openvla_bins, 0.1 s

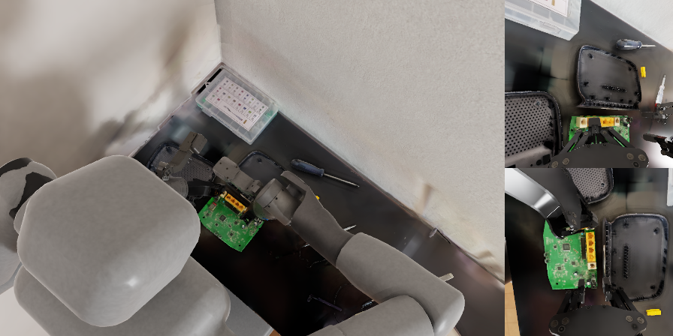R -5 99 1165, -22 13 97, 62 -74 24, 28. L -76 49 1208, 65 1 76, 73 25 -63, 0. Camera 1224, 0 -30 -95

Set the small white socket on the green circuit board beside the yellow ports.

128 128 127 128 128 128 100 127 128 128 128 128 128 0
